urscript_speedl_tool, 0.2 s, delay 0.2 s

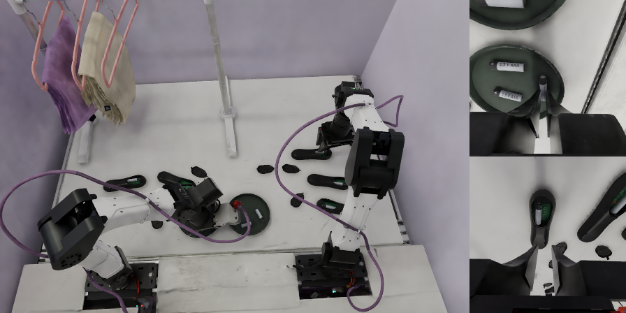R 284 890 556, 3 100 3, 13 2 -99, 21. L -116 945 295, 28 96 3, 10 0 -99, 9. Camera 967, -1 86 50, 100 1 0

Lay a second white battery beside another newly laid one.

speedl(in_tool([-0.278, 0.035, -0.026, 0.19, 0.06, -1.75]), a=5) # right
rq_move(190) # right
speedl(in_tool([-0.032, -0.051, -0.112, 0.00, -0.09, -0.02]), a=5) # left
rq_move(255) # left
